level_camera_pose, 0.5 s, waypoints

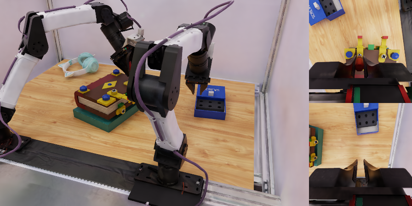R 146 438 811, 18 82 55, 95 -1 -31, 20. L -93 441 964, 56 77 -32, -56 6 -83, 21. Camera 623, 0 52 86, 100 0 0
R537610453518582555595499469020 L477610491556577468444506417021

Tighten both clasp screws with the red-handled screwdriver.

R537610453518582555595499469021 L476610491553577464435508424000
